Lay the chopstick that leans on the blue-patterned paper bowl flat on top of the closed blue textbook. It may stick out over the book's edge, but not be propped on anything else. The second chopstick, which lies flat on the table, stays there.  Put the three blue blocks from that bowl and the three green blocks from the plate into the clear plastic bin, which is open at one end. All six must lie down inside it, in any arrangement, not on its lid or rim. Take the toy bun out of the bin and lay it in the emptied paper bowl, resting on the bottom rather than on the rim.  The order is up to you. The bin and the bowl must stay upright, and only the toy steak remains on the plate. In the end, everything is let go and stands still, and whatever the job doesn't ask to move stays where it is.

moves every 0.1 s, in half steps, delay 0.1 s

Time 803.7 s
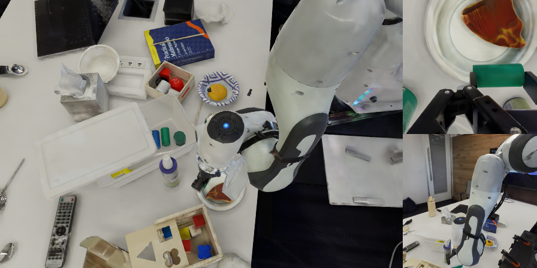C563 R502708316492600502447498415059e559547332

R485370582496462482490
R482388589500454487490
R471396596500446490490
R466418597503446502490
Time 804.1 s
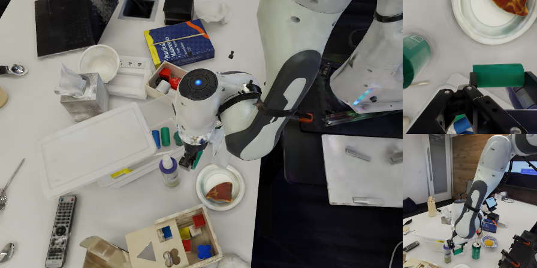C563 R494692327497600500462499407059e561536345

R464440593504450511490
R468472584507454520490
R467496576507456528490
R469518567504456534490
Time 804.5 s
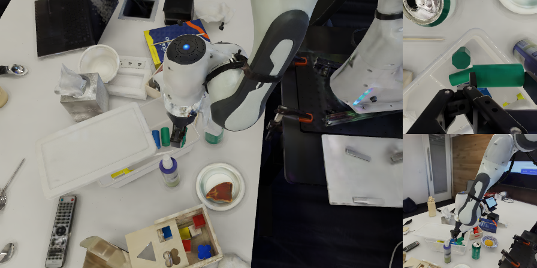C563 R483685342488599501485499401059e559533354

R467536563503458535490
R465552556502460534490
R461560551502464534490
R458568536499470527490
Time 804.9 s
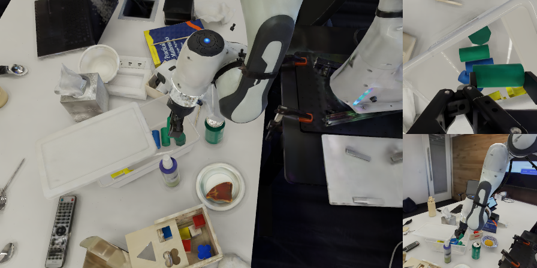C563 R477690350472596499501499400059e553538358

R459570521500476520490
R456564509499480514490
R456552502500484510490
R461542495500488507490
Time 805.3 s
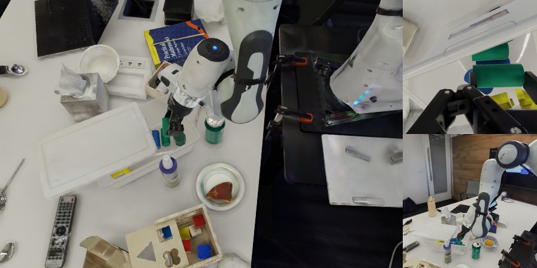C563 R473702355463593496510500400059e543550363

R468532493501490506490
R473522492499490504490
R479516491500492503490
R484506495500492503490
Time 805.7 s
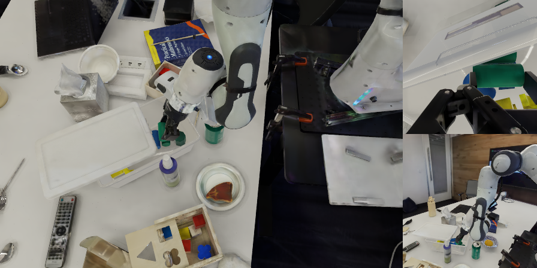C563 R469708354461592495511499401059e539557364

R487504497500492503490
R488502496500492503490
R490502497500492503490
R490502497500492503490
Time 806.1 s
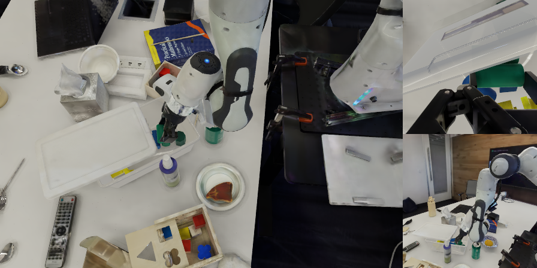C563 R467711354461592495512499401059e538560364

R491506498502492501490
R496504499502494501490
R500504500500494500490
R503502500501494498490
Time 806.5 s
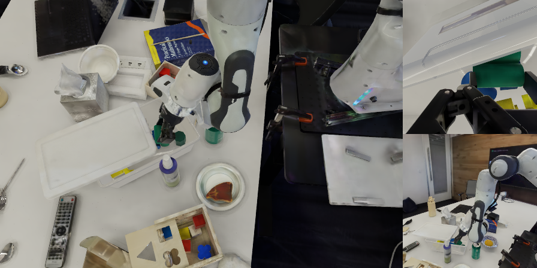C563 R466711354460591495512499401059e537561364

R506502499501494498490
R506502499501494498490
R506502499501494498490
R506502499501494498490
R506500499
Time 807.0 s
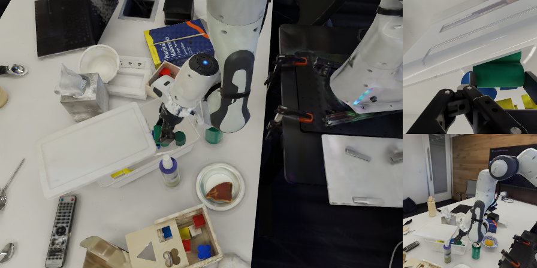C563 R465711354460591494513500401059e537562364

R506500499
R506500499
R506500499
R506500499
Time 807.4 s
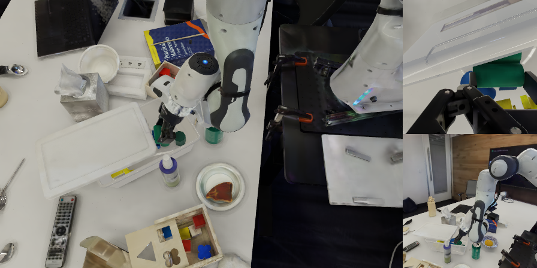C563 R466711354460591494515500401059e537562365

R506500499
R506500499501500498514
R506500499501500498514
R506500499501500498514
